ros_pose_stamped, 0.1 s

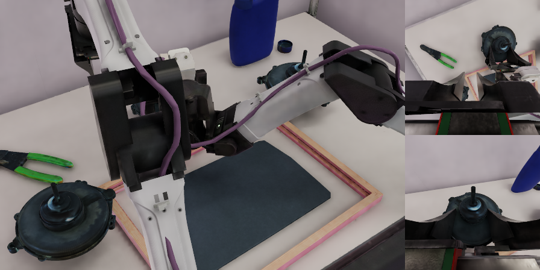R 520 59 91, 97 -24 -3, -24 -97 0, 80. L 495 200 229, 55 -18 -82, -31 -95 0, 32. Camera -191 418 705, 62 -39 -68, -53 -85 0
right_pose: {position: {x: 0.5199, y: 0.0591, z: 0.0910}, orientation: {x: 0.712, y: -0.087, z: 0.691, w: 0.086}}
right_gripper: {position: 0.0803}
left_pose: {position: {x: 0.4949, y: 0.1996, z: 0.2288}, orientation: {x: 0.942, y: -0.148, z: 0.297, w: 0.048}}
left_gripper: {position: 0.0315}

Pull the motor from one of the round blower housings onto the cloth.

right_pose: {position: {x: 0.5239, y: 0.0542, z: 0.0775}, orientation: {x: 0.721, y: -0.075, z: 0.682, w: 0.099}}
right_gripper: {position: 0.0577}
left_pose: {position: {x: 0.4949, y: 0.1996, z: 0.2290}, orientation: {x: 0.942, y: -0.148, z: 0.297, w: 0.048}}
left_gripper: {position: 0.0310}
